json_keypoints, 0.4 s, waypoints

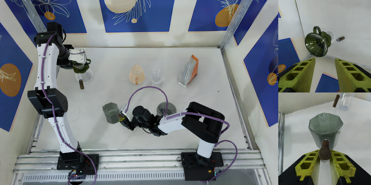R 211 90 65, 39 76 -52, 87 -49 -6, 19. L 457 346 245, 37 0 -93, -93 3 -37, 45. Camera -170 3 967, 51 -1 -86, -2 -100 -1
{"right": {"points": [164.4, -1.3, 127.9, 194.0, 99.2, 66.3, 227.9, 80.3, 64.1]}, "left": {"points": [412.5, 346.6, 356.8, 426.1, 347.0, 233.2, 486.9, 344.9, 257.2]}}

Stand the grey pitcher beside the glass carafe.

{"right": {"points": [164.8, -1.5, 161.5, 203.3, 96.0, 102.2, 220.8, 86.3, 101.0]}, "left": {"points": [412.5, 346.5, 356.8, 425.7, 347.1, 233.0, 487.3, 344.8, 257.3]}}
